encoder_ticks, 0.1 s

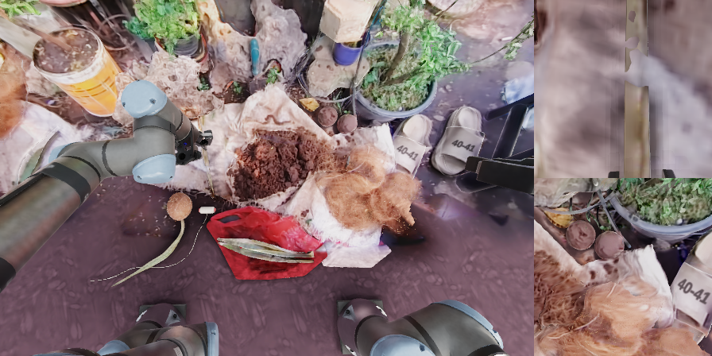R joints -72 -52 -112 -77 81 17, 370 -366 434, 50 0 -86, -2 -100 -1, 88. L joints -85 -107 -113 -46 86 172, 557 199 69, 9 -6 -99, -21 97 -8, 27. Camera 273 -17 735, 25 -1 -97, -2 -100 0
1224,1452,779,1170,2968,2238,88,1084,834,764,1530,3029,4008,27

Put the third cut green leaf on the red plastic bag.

1224,1452,779,1170,2968,2238,88,1093,833,748,1556,3009,4016,27
